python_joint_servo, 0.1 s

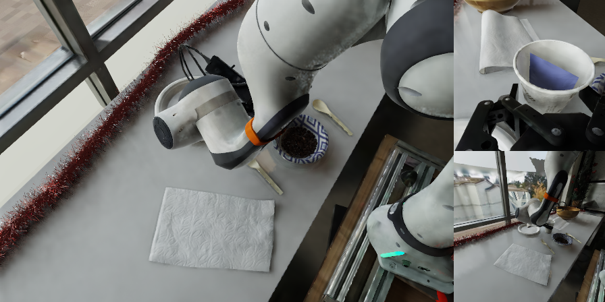R joints 14 27 -5 -125 -57 107 -26, 461 -123 66, -18 -86 -47, -98 21 0, 88. Camera 260 346 735, 25 -37 -90, -84 -55 0
arm.servo_j([0.247, 0.473, -0.080, -2.175, -0.990, 1.863, -0.459])
arm.gripper.move(0.088)

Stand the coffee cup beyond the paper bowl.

arm.servo_j([0.264, 0.493, -0.058, -2.149, -0.964, 1.835, -0.453])
arm.gripper.move(0.087)
